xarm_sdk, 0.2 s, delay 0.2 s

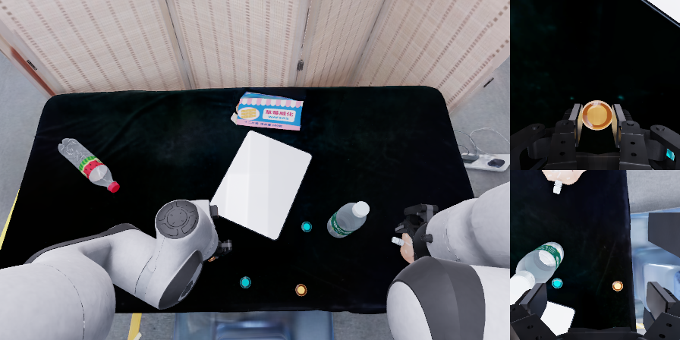R 335 -258 323, 2 0 -100, -100 2 -2, 85. L 344 126 58, -4 -1 -100, 20 -98 1, 27. Camera 250 -10 863, 39 4 -92, 8 -100 -1
right.set_servo_cartesian([334.6, -257.9, 323.4, -179.1, 0.2, -91.0])
right.set_gripper_position(849)
left.set_servo_cartesian([343.8, 126.3, 57.5, 179.7, 2.5, 11.5])
left.set_gripper_position(266)

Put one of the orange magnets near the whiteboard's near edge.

left.set_servo_cartesian([405.7, 91.2, 57.3, 180.0, 3.2, 30.3])
left.set_gripper_position(1)
